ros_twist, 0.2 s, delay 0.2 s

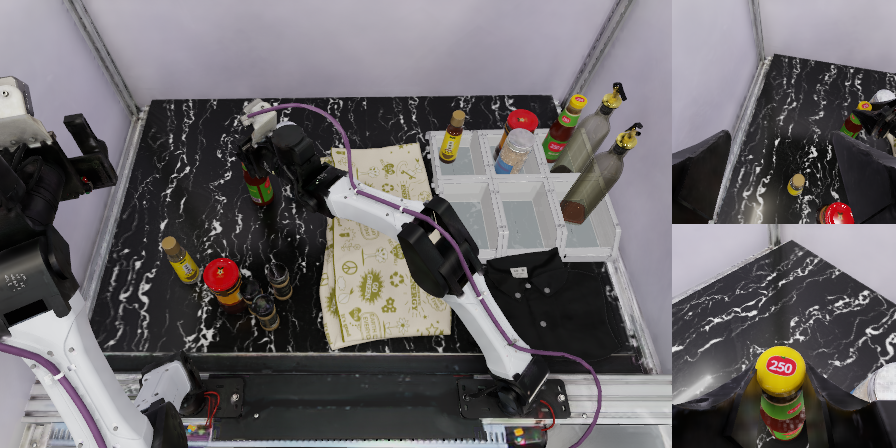R 468 216 174, 66 74 -16, 75 -67 0, 32. L 230 380 462, 96 21 -20, 22 -98 1, 86. Camera -177 6 953, 51 2 -86, 0 -100 -2

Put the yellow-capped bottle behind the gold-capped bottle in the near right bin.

right_twist: {linear: {x: 0.003, y: 0.005, z: -0.054}, angular: {x: -0.07, y: 0.06, z: 0.00}}
right_gripper: {position: 0.000}
left_twist: {linear: {x: 0.000, y: 0.000, z: 0.000}, angular: {x: 0.00, y: 0.00, z: 0.00}}
left_gripper: {position: 0.086}
